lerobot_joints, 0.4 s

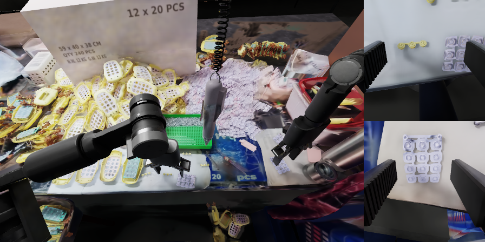R joints -42 65 56 -79 44 118 7, 495 -350 45, -13 -5 -99, 32 -95 0, 54. L joints -132 -101 158 -80 -38 102 -68, 446 33 27, -3 -5 -100, -10 -99 6, 73. Camera 262 -34 597, 57 5 -82, 4 -100 -4
{"right_j1.pos": -41.5, "right_j2.pos": 64.8, "right_j3.pos": 56.4, "right_j4.pos": -79.0, "right_j5.pos": 44.5, "right_j6.pos": 117.6, "right_j7.pos": 7.2, "right_grip.pos": 72, "left_j1.pos": -131.6, "left_j2.pos": -101.3, "left_j3.pos": 157.9, "left_j4.pos": -79.9, "left_j5.pos": -38.1, "left_j6.pos": 102.2, "left_j7.pos": -68.5, "left_grip.pos": 98}

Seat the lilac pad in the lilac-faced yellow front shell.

{"right_j1.pos": -41.5, "right_j2.pos": 64.8, "right_j3.pos": 56.4, "right_j4.pos": -79.0, "right_j5.pos": 44.5, "right_j6.pos": 117.6, "right_j7.pos": 7.2, "right_grip.pos": 75, "left_j1.pos": -132.9, "left_j2.pos": -106.7, "left_j3.pos": 163.0, "left_j4.pos": -76.0, "left_j5.pos": -38.2, "left_j6.pos": 99.8, "left_j7.pos": -72.0, "left_grip.pos": 100}
